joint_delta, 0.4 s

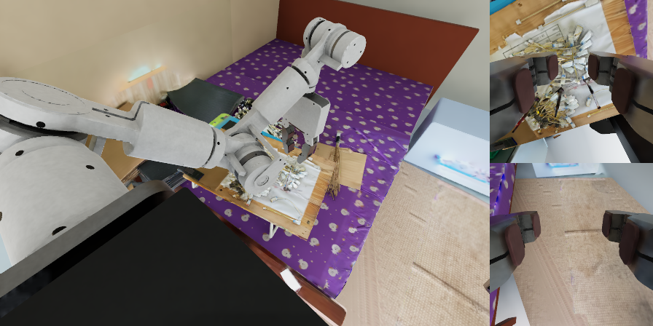R joints 110 -89 72 83 -10 -57 -158, 717 -437 -7, 73 -3 -68, -4 -100 0, 101. L joints -139 -108 98 -75 7 122 -7, 615 334 130, 7 -1 -100, -16 -99 0, 55. Torso joints 330. Base. Head 45 50. Camera 44 47 798, 46 45 -76, 70 -71 0

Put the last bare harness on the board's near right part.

L579528550502466421403504 B500500500 E499500
